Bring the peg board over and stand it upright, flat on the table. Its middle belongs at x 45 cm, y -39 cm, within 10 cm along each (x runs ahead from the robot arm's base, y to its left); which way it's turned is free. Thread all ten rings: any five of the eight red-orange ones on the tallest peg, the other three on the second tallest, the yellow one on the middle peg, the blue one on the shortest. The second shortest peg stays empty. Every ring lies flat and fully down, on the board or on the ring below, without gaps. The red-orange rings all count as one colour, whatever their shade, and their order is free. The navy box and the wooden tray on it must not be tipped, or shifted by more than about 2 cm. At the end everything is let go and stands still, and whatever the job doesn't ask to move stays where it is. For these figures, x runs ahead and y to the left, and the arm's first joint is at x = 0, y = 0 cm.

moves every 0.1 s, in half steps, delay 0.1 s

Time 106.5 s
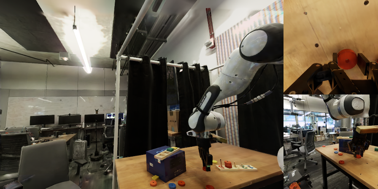C491 R594582430502600503488503401036e611452330

R577476549493496504490
R578478552493496504490
R579482556493494504490
R579486556493494504490
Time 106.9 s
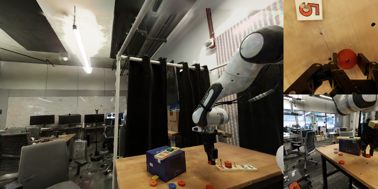C491 R607576436502600503487503401036e613452332

R579490558493494504490
R574494555495494504490
R567496551494494502490
R556500542492492502490
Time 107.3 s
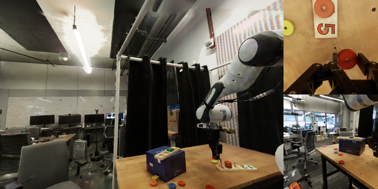C491 R617573442501600503486503401036e615453334

R546508537492492502490
R540514530492492502490
R535518527494494502490
R531518522494494502490
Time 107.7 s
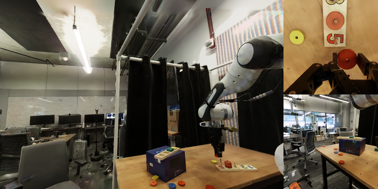C491 R623572446501600503487503401036e617454338

R529518521494494502490
R526516519494494502490
R524518518494492502490
R522522517494492502490
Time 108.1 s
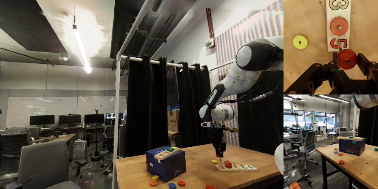C491 R626573448501600502487502401036e618455340

R519522515494494502490
R517520514494494502490
R514516513494494502490
R514514511496494501490
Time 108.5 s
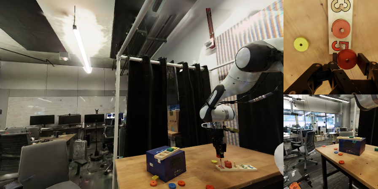C491 R627574449500600502487502401036e619455342

R513512509496494501490
R513512509496494501490
R510512507496494501490
R506510507
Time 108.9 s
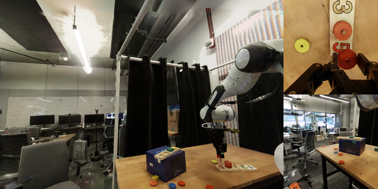C491 R628575450500600501489501401036e620456343

R499506504
R496500501
R496498499
R495496497
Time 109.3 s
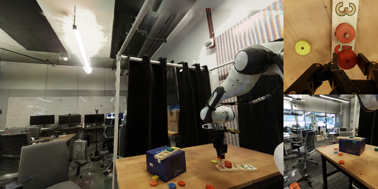C491 R629577451500600500490500401036e620456345

R499496496
R499496496
R501496496
R501496496
R501498496
R501498496
R499498496
R499498496
R499498496
R499500496
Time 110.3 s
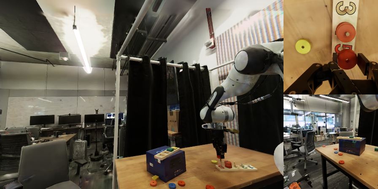C491 R628576451500600500490500400036e620456345

R499500496
R499502496
hold
hold
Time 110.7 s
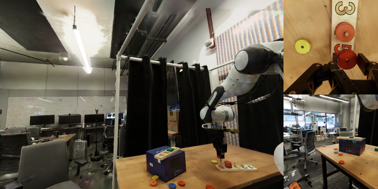C491 R628576450500600500490500400036e620456344

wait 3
R501502502
R500506500
R500508500
R499508502
R499506504
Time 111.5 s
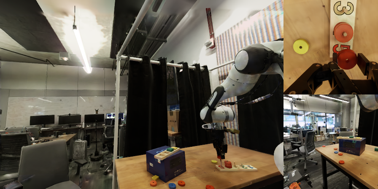C491 R628576449500600499490499400036e620456344

R500506506
R500504506
R500504506
R500504506
R500504506
R499504504
R499504504
R499504502
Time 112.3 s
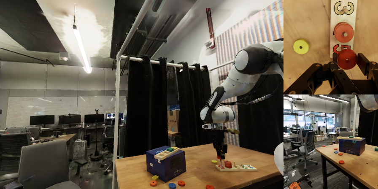C491 R628577450500600500490500400036e620456344

R501504502
hold
hold
hold
hold
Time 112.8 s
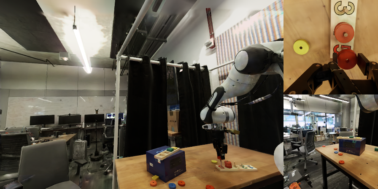C491 R628577450500600500490500401036e620456344

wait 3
R501502502
R501508502
R501508502
R500506500
hold
hold
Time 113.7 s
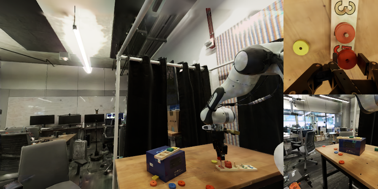C491 R628578450500600500490500401036e620457345

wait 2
R500510500
R500522500
R500540500
R499554498
R499552498
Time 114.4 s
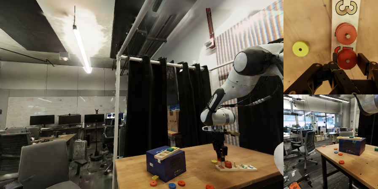C491 R628581450500600500490500401036e621457347

R499544498
R499530498
R502520499
R501512498
